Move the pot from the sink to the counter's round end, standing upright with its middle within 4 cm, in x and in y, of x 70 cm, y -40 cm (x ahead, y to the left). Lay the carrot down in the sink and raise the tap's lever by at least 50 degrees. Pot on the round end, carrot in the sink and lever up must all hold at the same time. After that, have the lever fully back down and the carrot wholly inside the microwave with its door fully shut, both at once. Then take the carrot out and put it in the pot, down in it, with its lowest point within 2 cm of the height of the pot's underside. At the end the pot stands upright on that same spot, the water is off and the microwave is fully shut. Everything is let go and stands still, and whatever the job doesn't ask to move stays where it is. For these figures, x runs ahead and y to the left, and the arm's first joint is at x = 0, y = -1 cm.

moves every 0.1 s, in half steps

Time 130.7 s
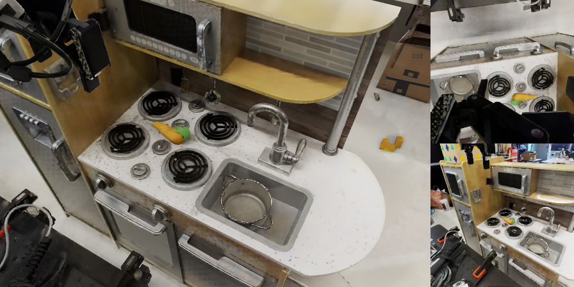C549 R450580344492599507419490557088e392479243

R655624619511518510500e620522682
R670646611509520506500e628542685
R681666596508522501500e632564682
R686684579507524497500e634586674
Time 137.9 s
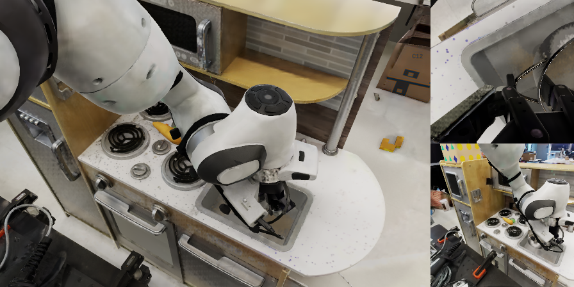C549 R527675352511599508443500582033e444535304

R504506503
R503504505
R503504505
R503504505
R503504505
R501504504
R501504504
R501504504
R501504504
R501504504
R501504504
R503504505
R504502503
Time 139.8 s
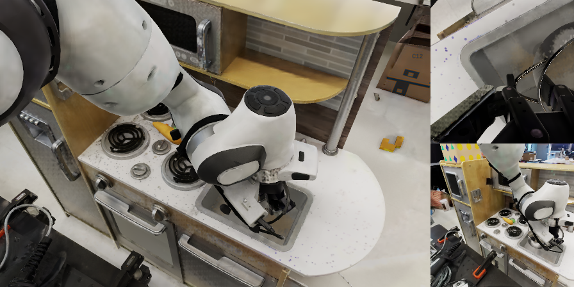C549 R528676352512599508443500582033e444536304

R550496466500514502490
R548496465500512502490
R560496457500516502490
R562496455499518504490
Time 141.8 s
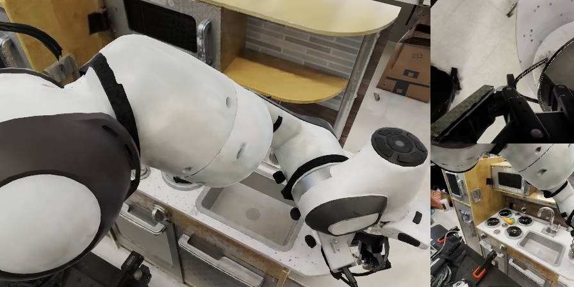C549 R570674323515599503482500598033e460555291

R519524495499506504490
R515522496
R512518500
R508512499500502502490
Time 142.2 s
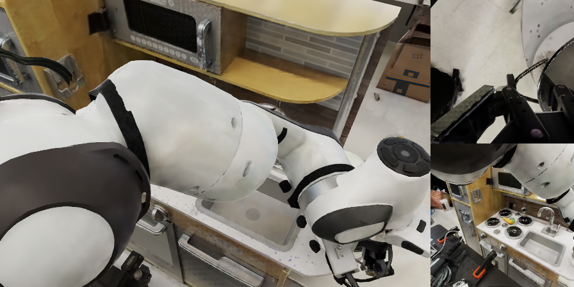C549 R573677322515599502484500599033e461560289

R506512501
R502512500
R502514500
R500510500
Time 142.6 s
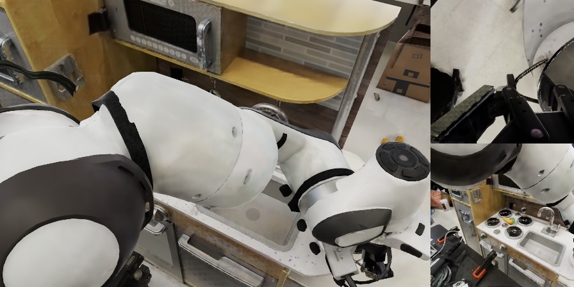C549 R573679322515599502485500599033e462563288

R500504500
hold
hold
hold
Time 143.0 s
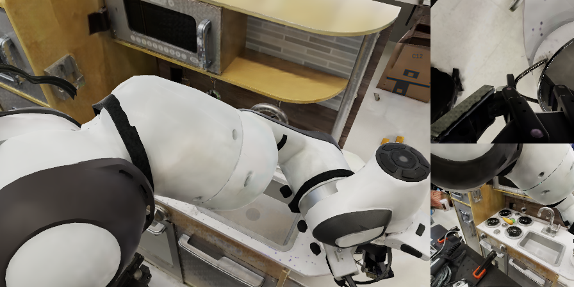C549 R574680322515599502485500599033e462564288

R496502499
hold
hold
hold
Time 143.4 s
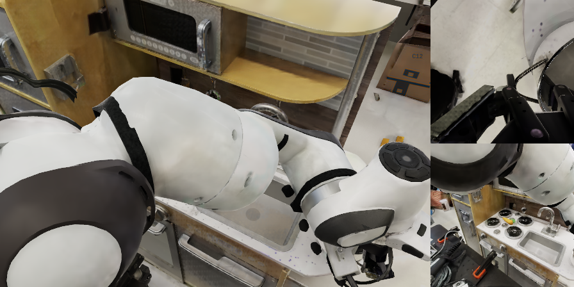C549 R573680322514599502485500599033e462564288

hold
hold
hold
hold
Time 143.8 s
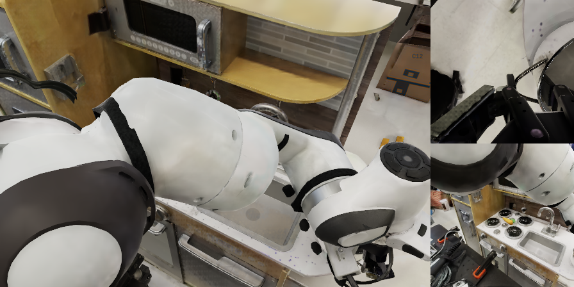C549 R573680322514599502485500599033e462565288

R498502502500498500515
R498502502500500500515
R498502502500500500515
R498500500500500500508
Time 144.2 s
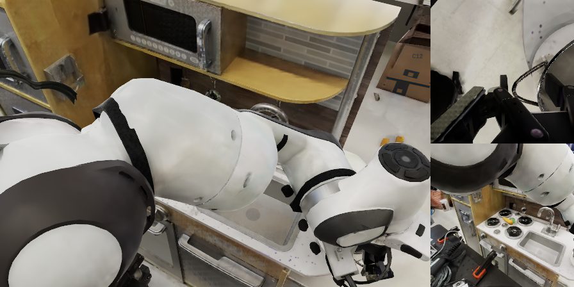C549 R573680323513599502485500599048e462565288

hold
R502494498
R502494498
R502494500
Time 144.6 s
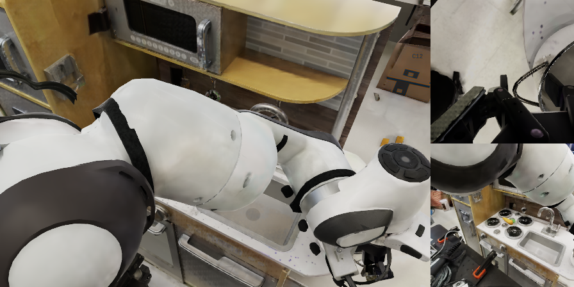C549 R573680322514599502485500599047e462565288

R502494500
R502496502
R500496502
R500476500
R500456500
R490424498500500500495
R478402496500500502495
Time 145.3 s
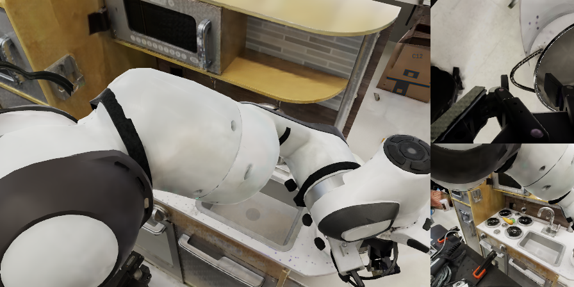C549 R575674323515599502485500599044e461561289

R442400493
R413408490
R415440488
R429468486
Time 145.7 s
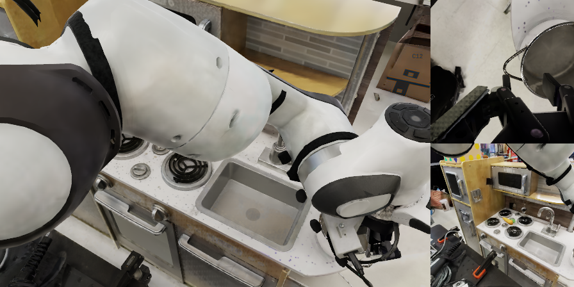C549 R569662324514599503486499599042e458546292

R452490484
R470500483
R482504487
R487502492
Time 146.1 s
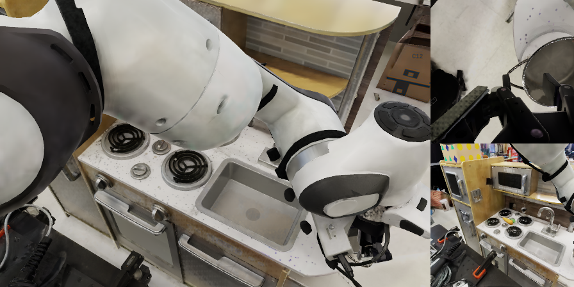C549 R565661322514599502486500599042e456540293

R492500499
R495498503
R499498506
R501500506
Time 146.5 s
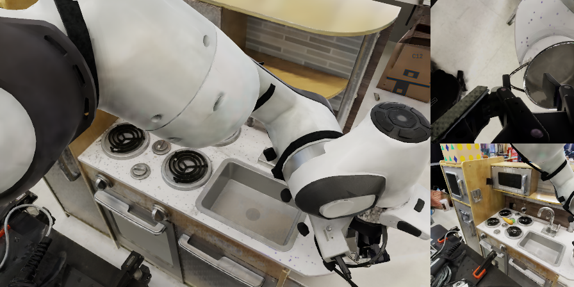C549 R564661322514599502485500599042e455539293

R501502504
R502504502
R504504503
R504502501
R504502501
R504502501
R504502501
R504502501
R504502501
R504502501
R504502501
R504502501
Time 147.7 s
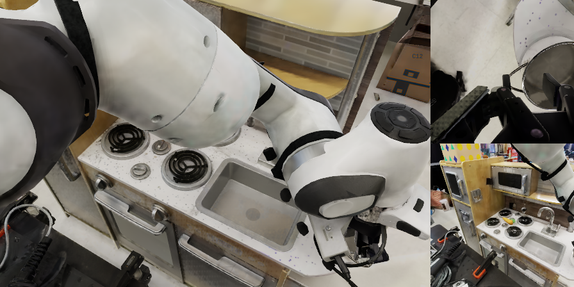C549 R564661322513599502485500599042e455539293

R504500501
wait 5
R500504502e500504502
R494506509498502500500e497504504
R489506518498506500500e495502507
R481508529498510498500e492500513
R473510540498516498500e487498516
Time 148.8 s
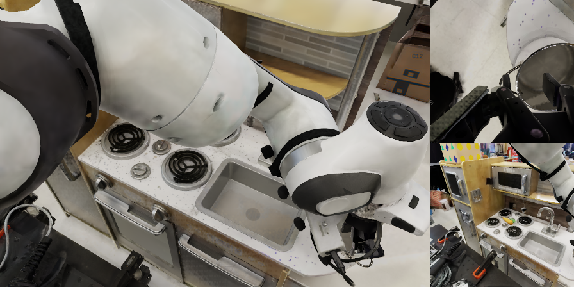C549 R563662325513599504487498599042e455539294

R463512551497518495500e480496523
R452514559497522495500e475494528
R440516567495526495500e470490532
R430516572497528495500e466486533
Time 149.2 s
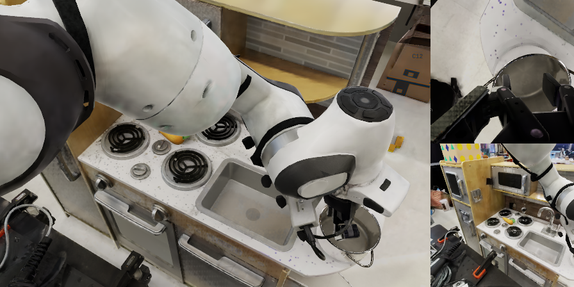C549 R557664336515599504496497600042e452540297

R423516577497530493500e464484535
R414516581499530494500e460480534
R405514586501532494500e458478534
R394512588503532494500e456474533
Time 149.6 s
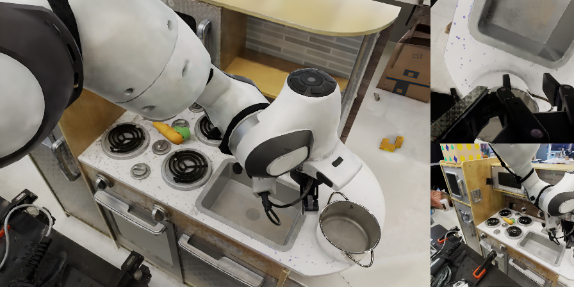C549 R545668352518598504510494599042e448540302

R386508591505532495500e452470533
R378506591507532495500e450468532
R370502590509532497500e448464530
R362498589509532497500e449462528
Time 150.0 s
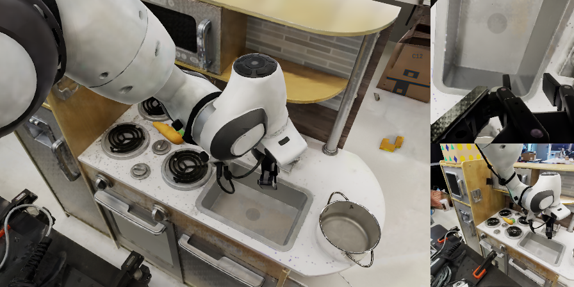C549 R529672369520598507524488596042e442540307

R357496584510532500500e447460524
R353494581512530500500e448460522
R350494575514530502500e448460520
R349494568513528504500e448460518
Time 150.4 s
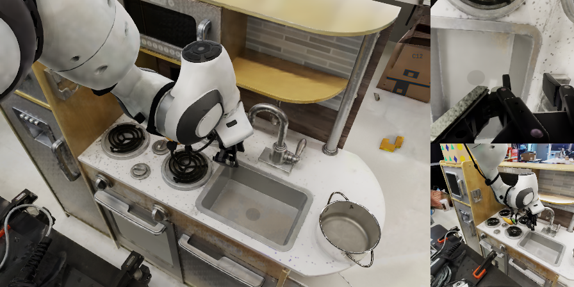C549 R508673386521597513537480591042e435538312

R348494560513526504500e451462516
R352492553511524506500e451462514
R355490543511522506500e453462513
R362488536511520508500e456462509
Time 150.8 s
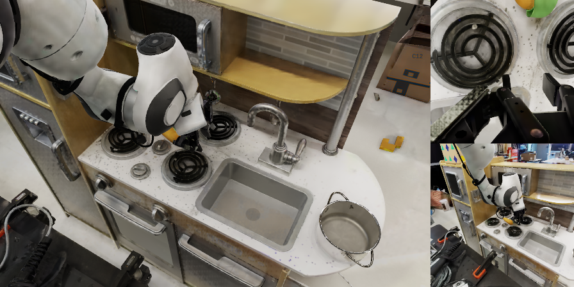C549 R487674399519596519547474584042e429537315

R372488528509520508500e460464508
R384488517509518508500e465466504
R397488510507516507500e469466503
R413488502505512505500e473468502
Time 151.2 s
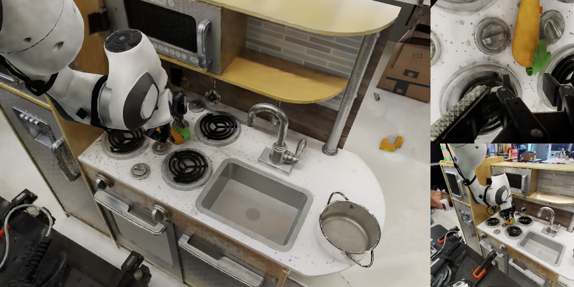C549 R470674406516596524554471579042e425536317

R432488493501510504500e478470498
R452488486500508502500e482472497
R471488481498506502500e487474496
R482488477
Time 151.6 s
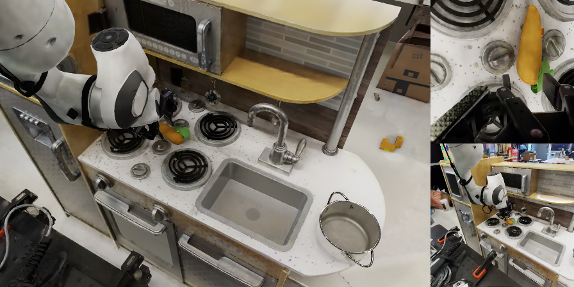C549 R464674408515595526556470577042e424535317

R486488475
R486490475
R487490478
R487490478
R487490480
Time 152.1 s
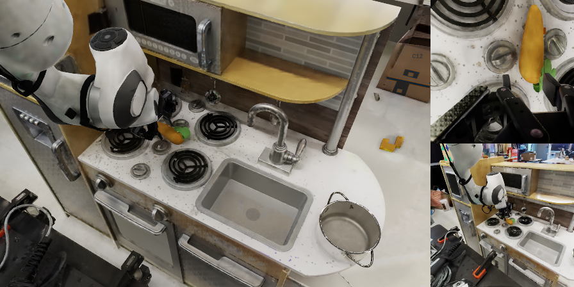C549 R463673407515596525557471576042e423534317

R490492484
R496496489
R501498494
R504502499
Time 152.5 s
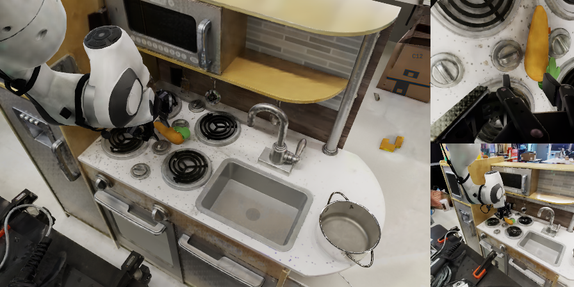C549 R462672405515596524558472576042e422531316

R506504501
R504504503
R503504505
R501504504
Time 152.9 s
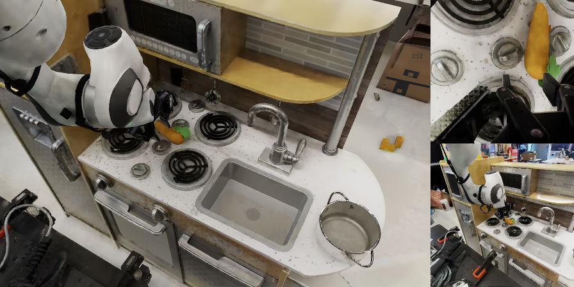C549 R462672405516596524558472577042e422531316

R501504504
R501504504
R501504504
R501504504
R501504504
R501504504
R501504504
R501504504
R501502504
R501502504
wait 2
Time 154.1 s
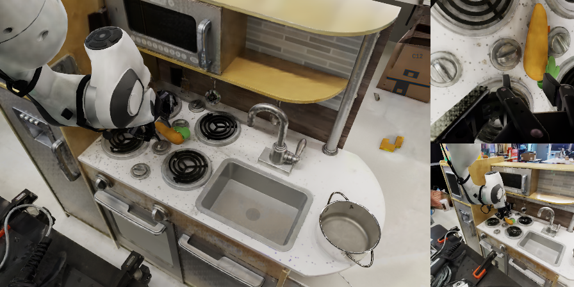C549 R463673405516596524558471576042e422532316

hold
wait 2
R496514522500502502500
R493528545499502506500
R489544567497504508500
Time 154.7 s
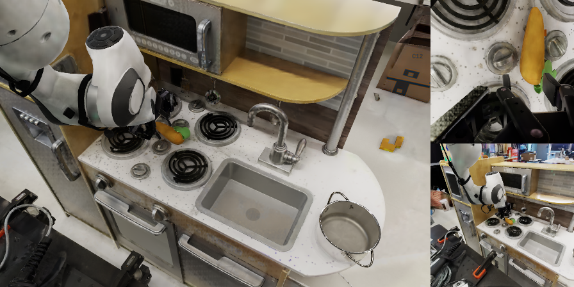C549 R462674408516596524557471577042e422535317

R485556581494508511500
R492562576496508512500
R497566566498508510500
R504562549499508508500
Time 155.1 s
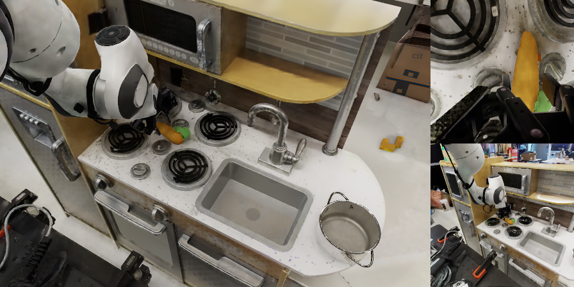C549 R461682418514596523559474577042e423546320

R506558535499508508500
R506544525499506508500
R503532519499506508500
R500518512499506508500
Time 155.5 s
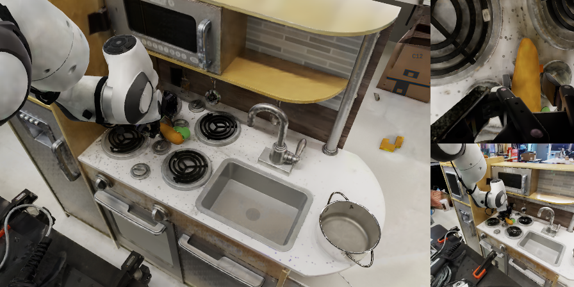C549 R462688421514596523559474576042e423555321

R499508508499504508500
R497502504499504508460
R496500501499504508460
R494500499497504508461
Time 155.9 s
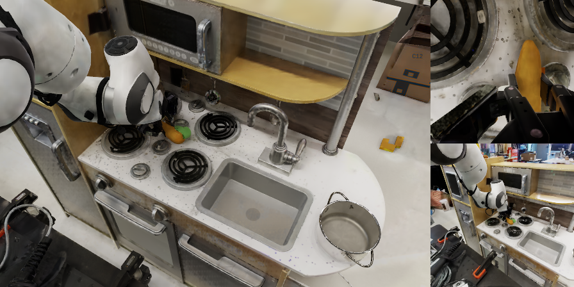C549 R462689422514596523560473576026e423557322

R494500499497504508470
R494500499499502508477
R496500499499500504477
R500502498500498502477
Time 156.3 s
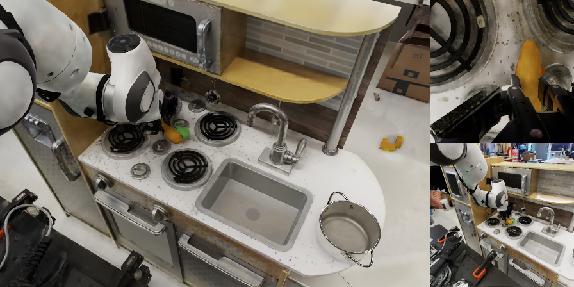C549 R462689422512597522562476574023e424557321

hold
hold
hold
hold
